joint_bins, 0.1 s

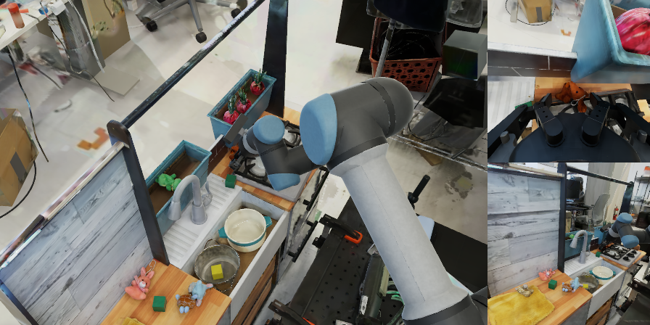R joints -211 -25 85 -183 -88 -34, 760 -284 164, 48 -24 -84, -1 -96 27, 78. Camera 214 539 1269, 35 -55 -76, -84 -54 0

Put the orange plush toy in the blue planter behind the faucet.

128 128 127 128 128 128 236
